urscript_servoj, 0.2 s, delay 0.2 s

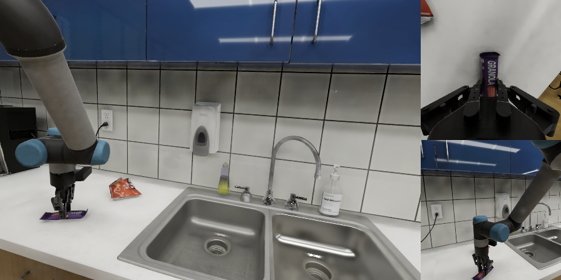R joints -158 -63 116 -143 -90 83, 439 321 25, -1 0 -100, -87 -49 1, 28. Camera -92 -344 435, 95 25 -16, 26 -96 6
servoj([-2.7629, -1.0935, 2.0288, -2.4997, -1.5681, 1.4400])
rq_move(172)

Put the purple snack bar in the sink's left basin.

servoj([-2.7631, -1.1444, 2.0160, -2.4383, -1.5681, 1.4403])
rq_move(255)
